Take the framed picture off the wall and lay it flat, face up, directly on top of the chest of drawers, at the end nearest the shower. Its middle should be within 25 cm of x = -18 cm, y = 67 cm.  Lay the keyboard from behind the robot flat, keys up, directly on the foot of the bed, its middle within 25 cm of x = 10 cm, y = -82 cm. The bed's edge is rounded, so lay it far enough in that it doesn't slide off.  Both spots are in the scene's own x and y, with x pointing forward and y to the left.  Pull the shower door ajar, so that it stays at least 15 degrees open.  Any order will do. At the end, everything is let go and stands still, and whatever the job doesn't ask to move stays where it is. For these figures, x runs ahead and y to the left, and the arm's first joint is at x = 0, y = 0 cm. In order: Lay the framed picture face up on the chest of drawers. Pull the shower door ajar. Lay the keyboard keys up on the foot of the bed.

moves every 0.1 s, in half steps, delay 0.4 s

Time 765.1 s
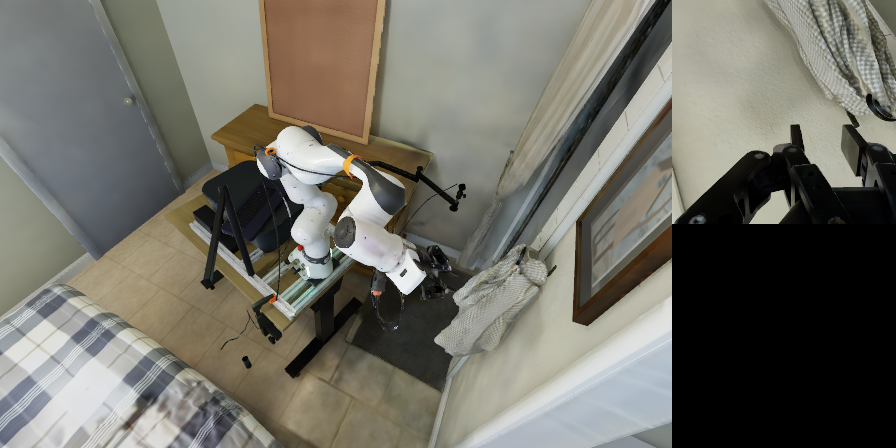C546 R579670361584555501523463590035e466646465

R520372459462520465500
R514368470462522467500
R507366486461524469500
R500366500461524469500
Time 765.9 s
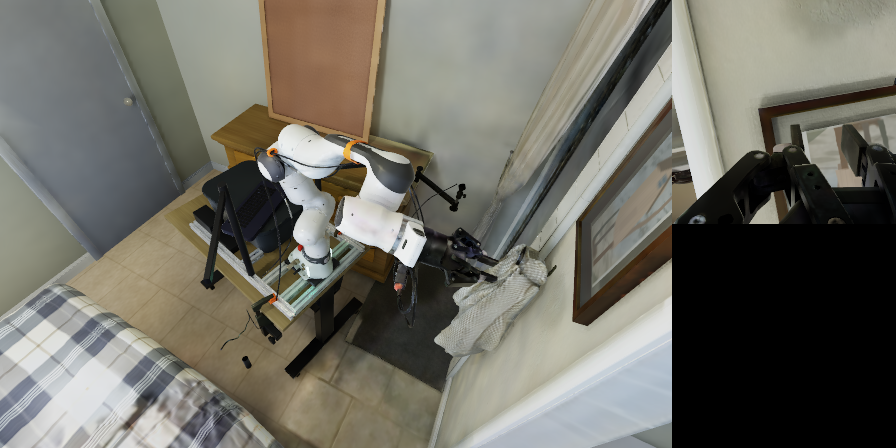C546 R587635348594519470533486593035e465646464

R486464519484512493500
R488488511489506496500
R489500506494502499500
R489502506
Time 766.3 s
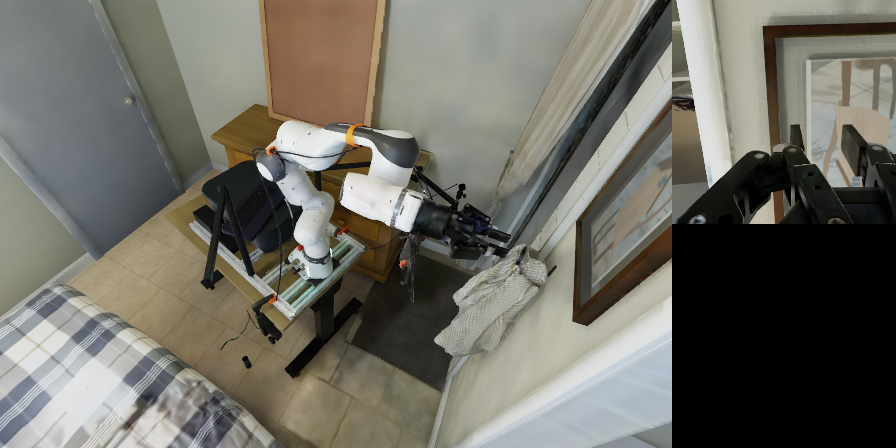C546 R586618351590503456544497590035e463646466

R491500506
R491500506
R491500506
R495500505
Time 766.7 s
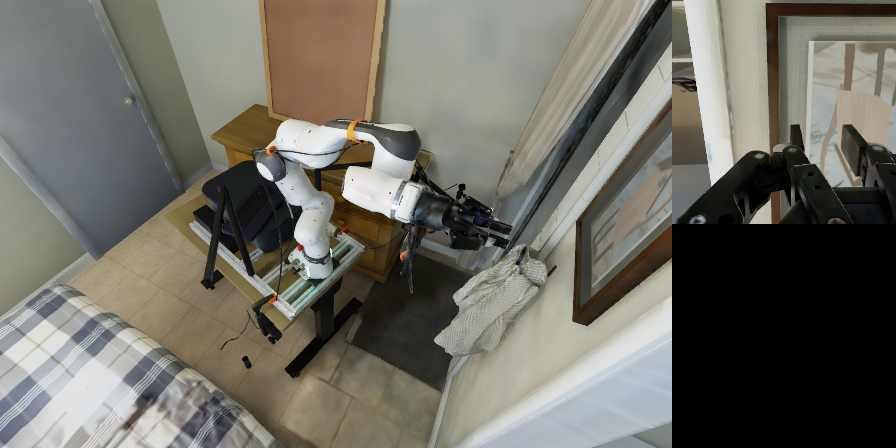C546 R586617352589501454546498589035e463646467

R497500505
hold
hold
hold
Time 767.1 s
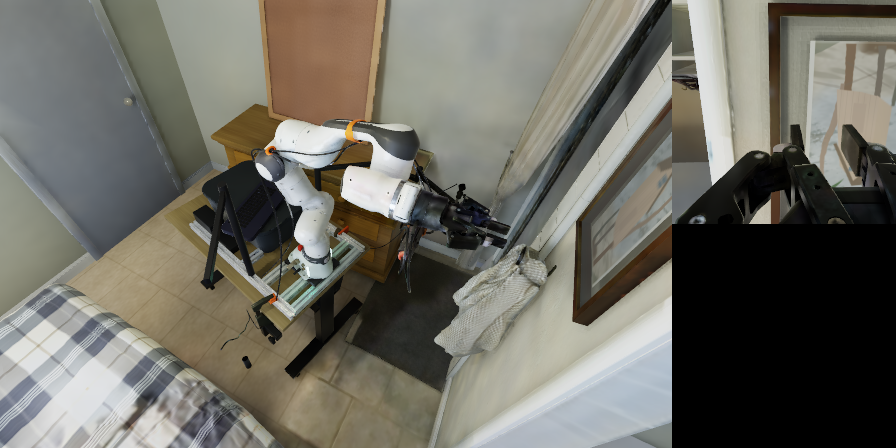C546 R585617353589500454546500589035e462646467

hold
hold
hold
hold
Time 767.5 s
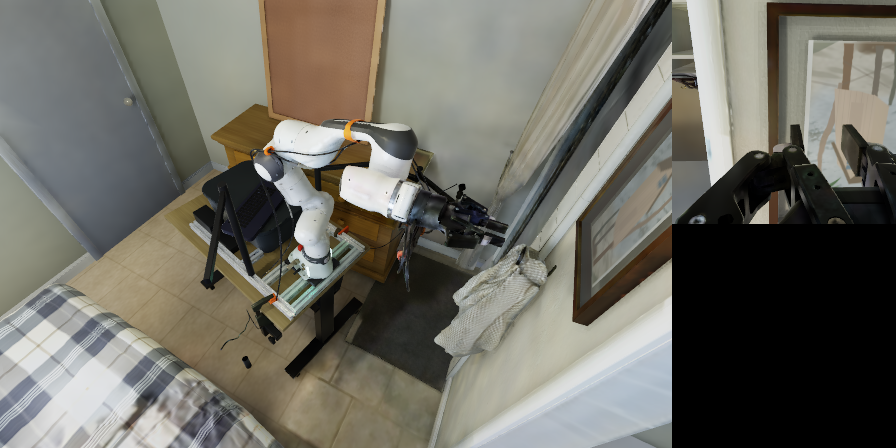C546 R585617353589500454546500589035e462646466

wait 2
R513494485
R525490474
R545480454
R564470437
R578464426
R587460420500500500500
R589456418
R591454417
R572460434
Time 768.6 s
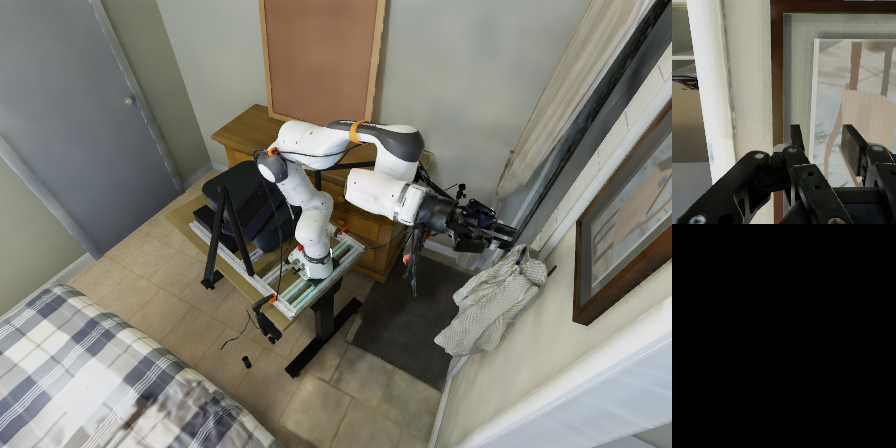C546 R590616348589500454546499589035e468646463

R574460433
R572462436
R570462436504500499500
R561470442
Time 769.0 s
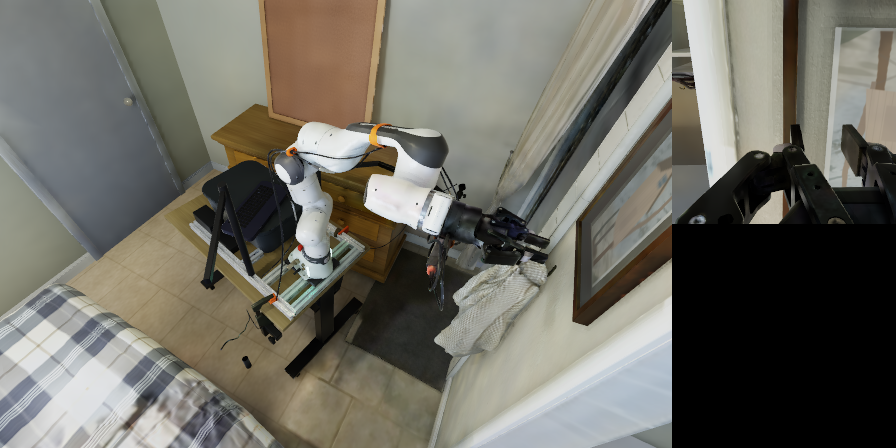C546 R600612338588500453547500588035e483645458

R557478449
R552484454
R545486460
R537488464
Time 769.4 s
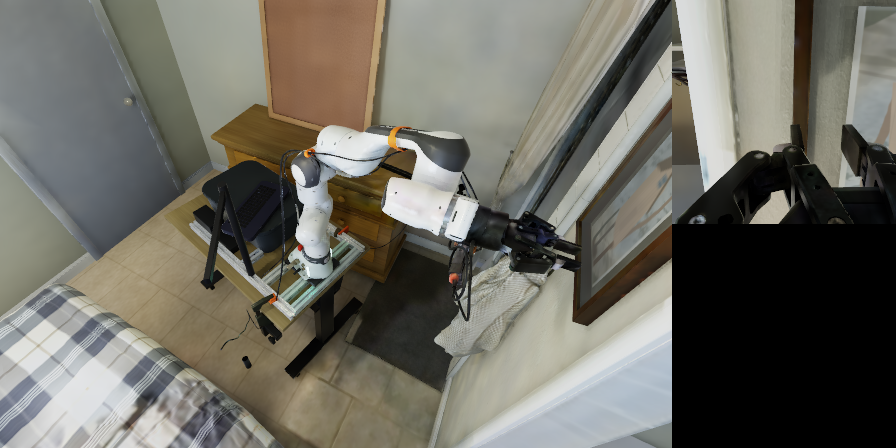C546 R608608332588499453547500588035e495647454

R530490469
R527492474
R526494476506498499500
R524496479506496499500
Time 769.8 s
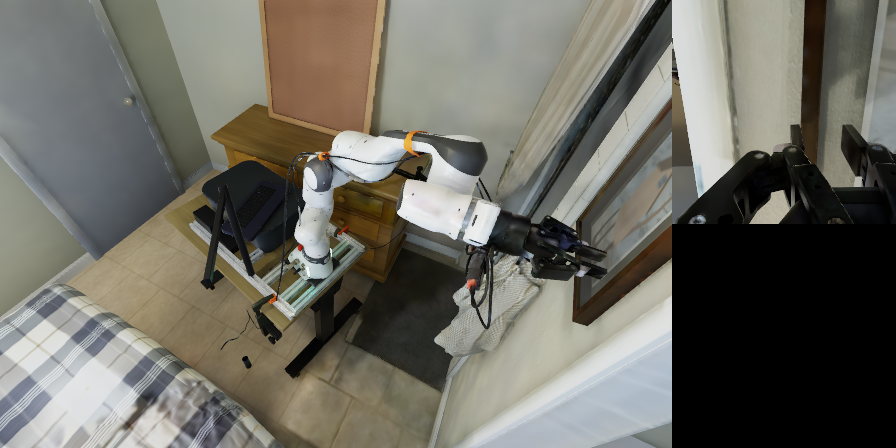C546 R614607328588499453547500588035e504650451

R520498479506496501500
R516500480
R515500483
R513500485
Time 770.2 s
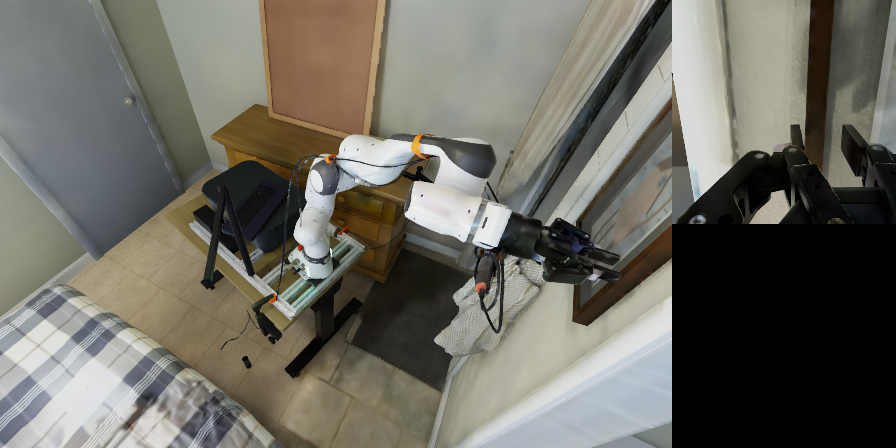C546 R616606326588499453547500588035e508652448

R512500487
R508500488
R506500489
R506500489
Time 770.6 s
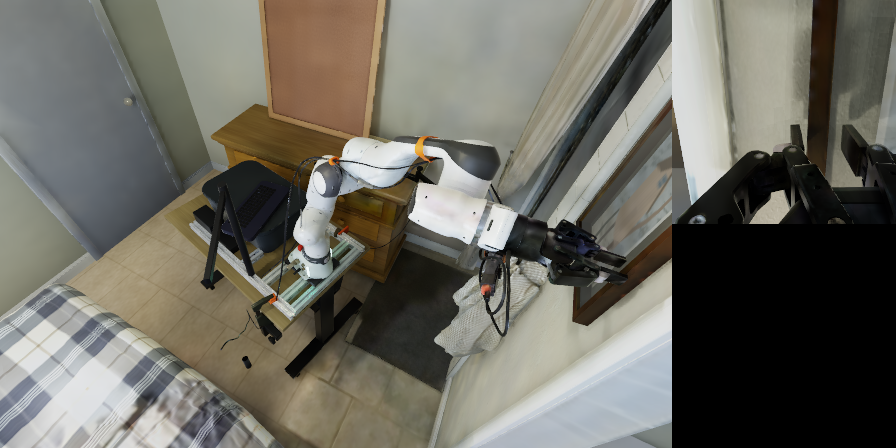C546 R618606325588499453547500588035e510653447

R504500489
R504502491
R505502493
R505504497
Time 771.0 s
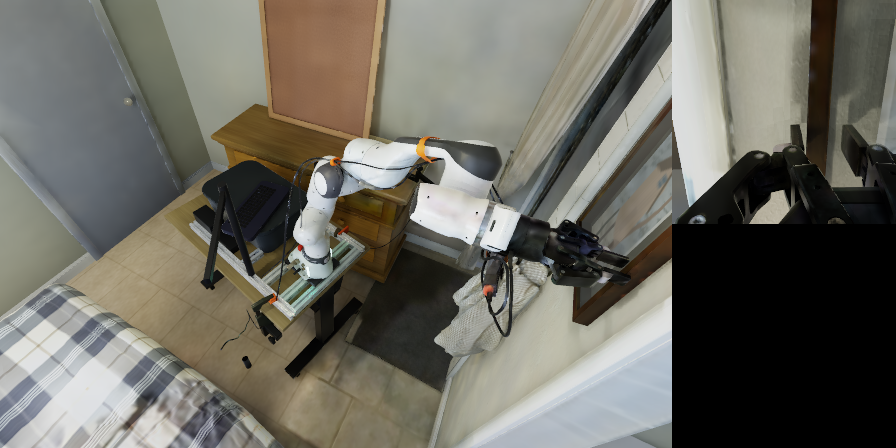C546 R618605325589500454546499589035e511654446

R504504497
R504506499
R504506499
R504506499
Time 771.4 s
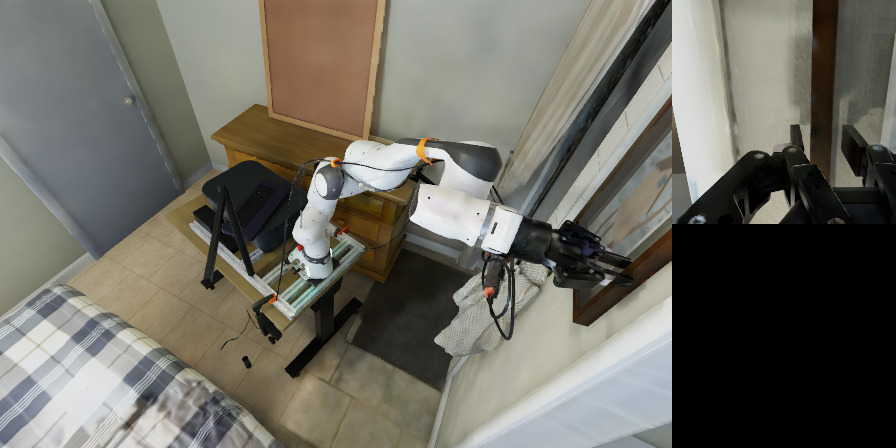C546 R618605324589500454546497589036e512655445

R504506499
R504506499
R504506499
R504506499
R504506499498502500464
R504506499498502500464
R504506497498502500467
R500510500500504500477e497496507
R500510500500504500483
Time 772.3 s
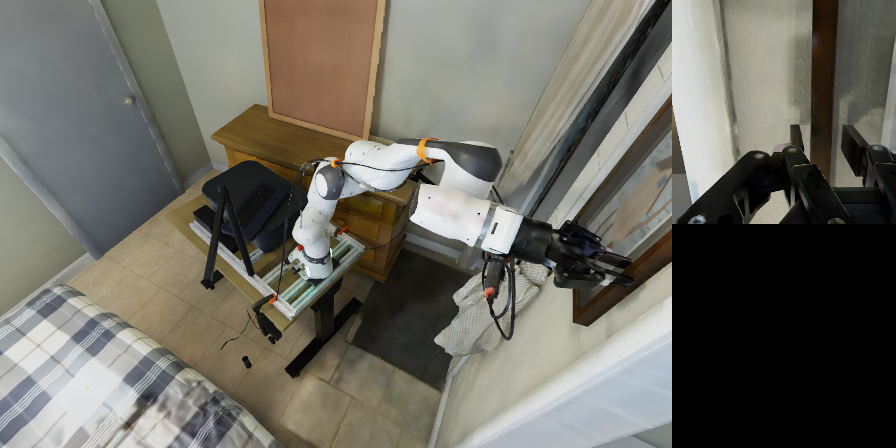C546 R618605324589500455545497589033e512655445

R500510500500504500483
R500510500500504500483
R500510500
R500510500
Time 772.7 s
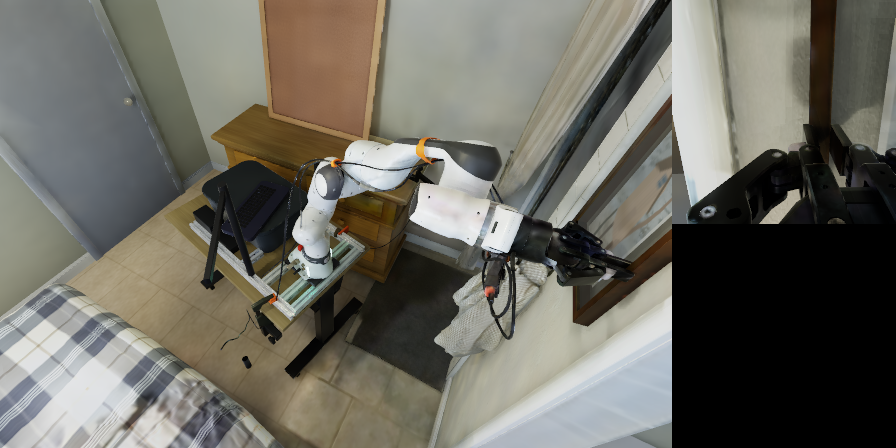C546 R618605324589500455545497589016e512655445

R500510500
R500510500
R498510500
R496510501504504499490
R493510504512502498490
R487510507518502496490
R483508508525502495490
R480506510531502493490
R479502508534500489490
R477496509538500486490
R477490507541498481490
R477484507543500481490
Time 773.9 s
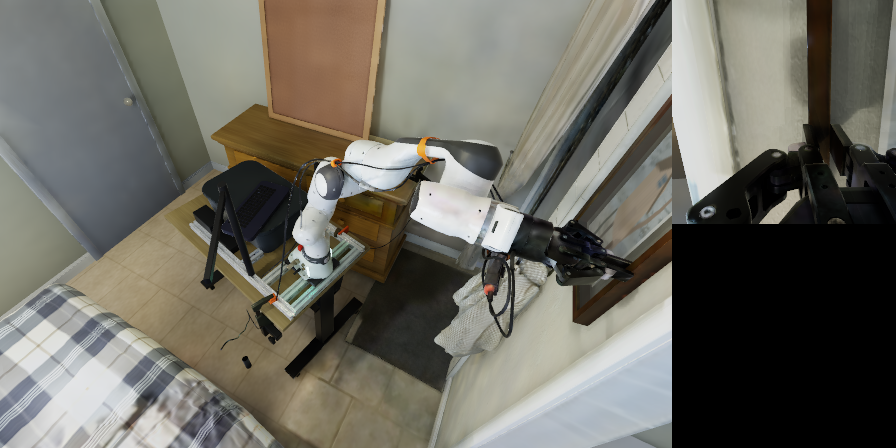C546 R619605324589502454546492588017e512655445

R477476505539500482490
R476466503533500483479
R476456501525500484478
R475446499519502486478
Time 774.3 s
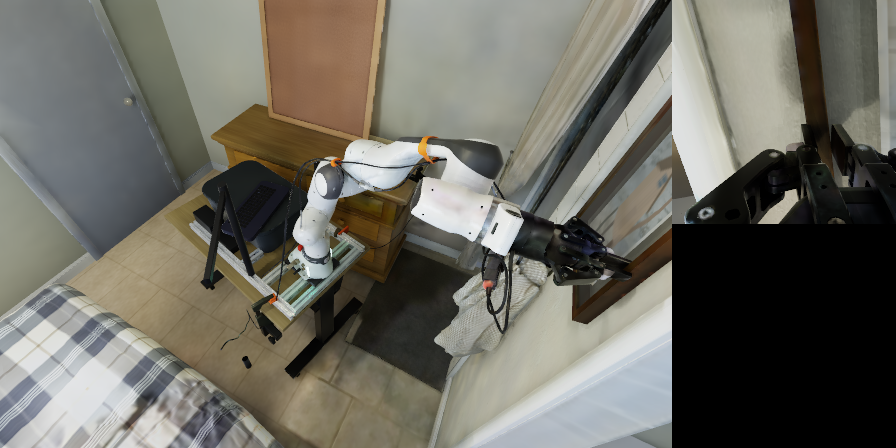C546 R619605325589505455545477586020e512655445

R475438497516502487490
R475430499513504485490
R476428501511504485490
R478430505509502486490
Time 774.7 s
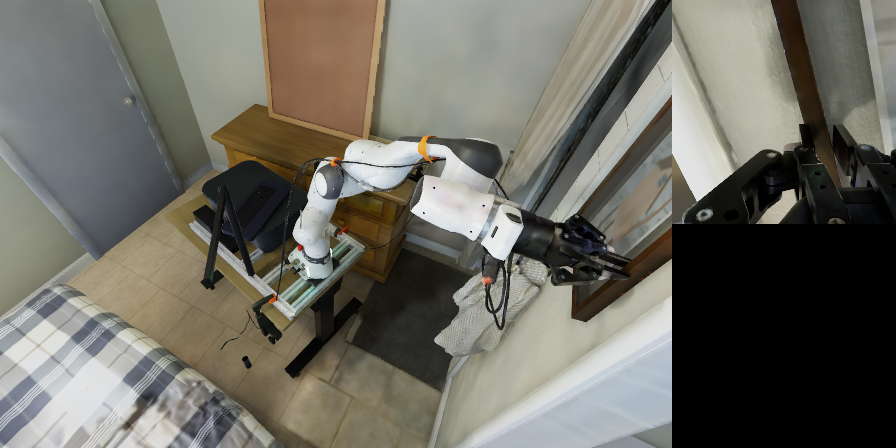C546 R619606325590507456544468584023e512655445

R479432506509502486490
R482436510509502484490
R482438512509502484490
R482438512509500484490
